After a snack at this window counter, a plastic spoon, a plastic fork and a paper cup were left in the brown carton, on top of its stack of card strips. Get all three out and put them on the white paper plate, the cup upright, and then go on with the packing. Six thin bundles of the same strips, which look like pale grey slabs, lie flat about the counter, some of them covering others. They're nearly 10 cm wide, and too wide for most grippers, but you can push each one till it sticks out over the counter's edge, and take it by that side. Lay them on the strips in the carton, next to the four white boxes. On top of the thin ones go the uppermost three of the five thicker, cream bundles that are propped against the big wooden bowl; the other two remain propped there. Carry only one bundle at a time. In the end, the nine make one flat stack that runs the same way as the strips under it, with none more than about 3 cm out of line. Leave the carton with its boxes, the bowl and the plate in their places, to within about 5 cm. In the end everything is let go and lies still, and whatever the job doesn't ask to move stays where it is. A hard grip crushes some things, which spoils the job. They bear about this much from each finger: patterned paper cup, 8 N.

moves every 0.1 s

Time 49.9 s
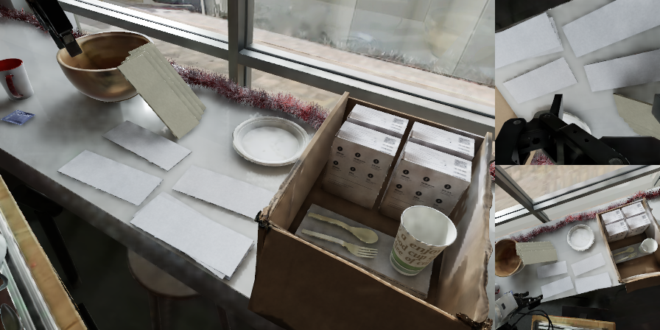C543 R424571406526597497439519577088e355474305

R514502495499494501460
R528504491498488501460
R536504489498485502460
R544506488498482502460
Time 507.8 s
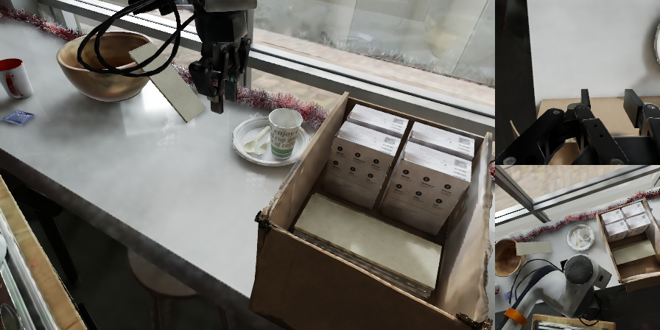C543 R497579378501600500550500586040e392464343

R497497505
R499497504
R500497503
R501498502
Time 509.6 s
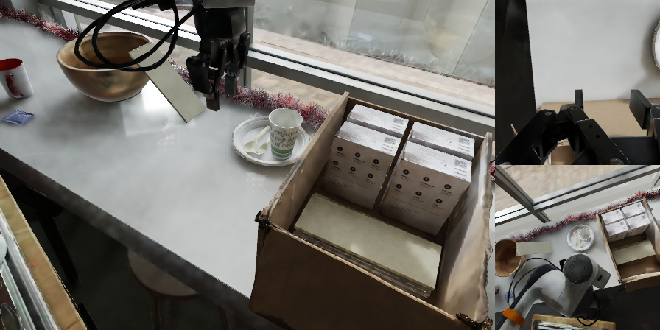C543 R496578379500600501552500586055e392464343

R501500500500500500536
R501500500500500500528
R500500500500500500520
R500500500500500500511
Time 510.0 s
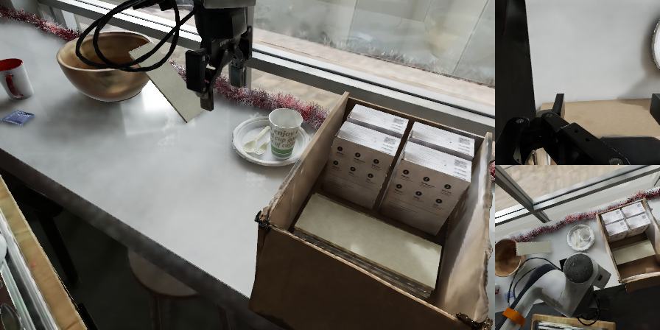C543 R496578379500600501552499586086e392464342

hold
hold
hold
hold
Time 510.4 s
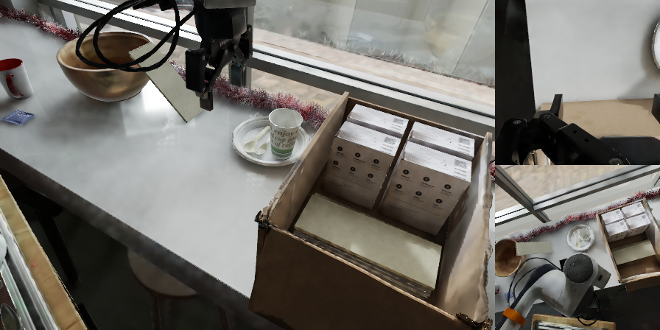C543 R496578379500600501552499586088e392464342

hold
hold
hold
hold
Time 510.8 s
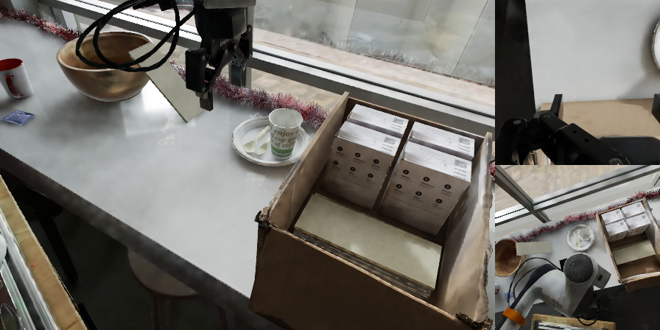C543 R496578379500600501552499586088e392464342

hold
hold
hold
hold
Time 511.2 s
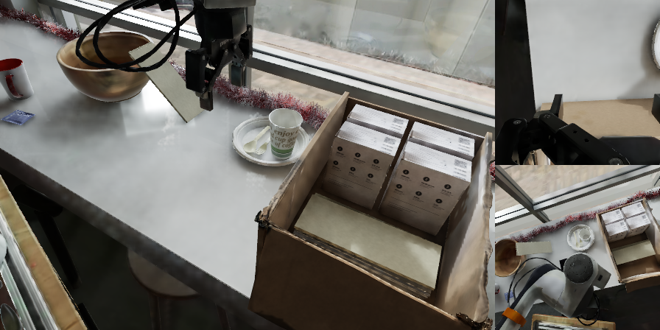C543 R496578379500600501552499586088e392464342

done
